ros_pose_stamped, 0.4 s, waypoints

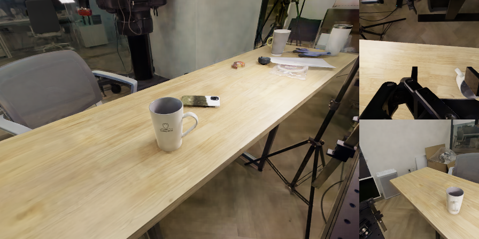R 409 -143 411, -25 -12 -96, 0 99 -13, 64. Camera 214 208 351, 61 -54 -58, -69 -72 -5
pose: {position: {x: 0.4089, y: -0.1426, z: 0.4110}, orientation: {x: -0.010, y: -0.990, z: 0.063, w: 0.126}}
gripper: {position: 0.0641}

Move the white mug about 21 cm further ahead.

pose: {position: {x: 0.4709, y: -0.0278, z: 0.2995}, orientation: {x: -0.007, y: -0.998, z: 0.047, w: 0.051}}
gripper: {position: 0.0425}
